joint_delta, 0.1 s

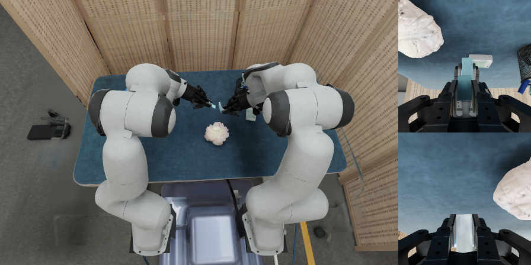R joints -2 19 3 -130 70 129 -4, 520 -100 112, 7 74 -67, -100 10 0, 18. L joints -21 19 11 -123 -71 119 -91, 524 -10 168, -7 -79 -60, 100 -8 -1, 16. Camera -148 20 1126, 46 1 -89, 0 -100 -2

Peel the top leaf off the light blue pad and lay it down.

R500500500500500500500482 L500501500501500500500500
